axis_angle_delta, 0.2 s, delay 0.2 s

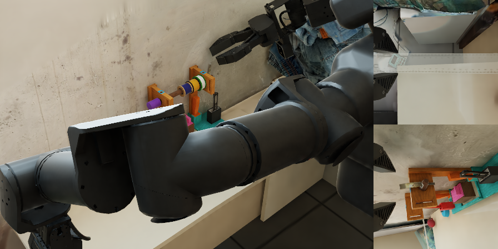R 510 -44 249, 36 85 -38, -91 40 4, 51. L 267 605 56, 5 6 -100, -4 -100 -6, 33. Camera -318 775 904, 60 -51 -61, -65 -76 0

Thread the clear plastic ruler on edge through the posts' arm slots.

right position: 0.2 3.0 1.1; rotation: 0.06 0.68 -0.73 11.7; gripper: 7.8
left position: -0.1 2.7 3.2; rotation: 0.55 -0.59 -0.59 12.5; gripper: 2.2
